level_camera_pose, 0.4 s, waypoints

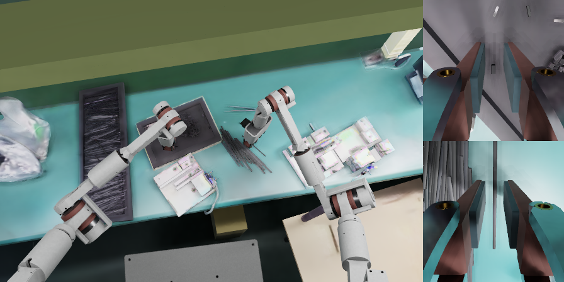R 148 1323 411, 0 100 0, 68 0 73, 15. L -126 1323 403, 0 100 0, 18 0 98, 15. Camera 1342, 1 95 30, 100 -1 0
R537831353500600500568500573015 L468831351500600500518500598015

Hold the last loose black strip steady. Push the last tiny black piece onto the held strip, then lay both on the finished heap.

R537832353500600501568500573014 L468831351500600499516500599014
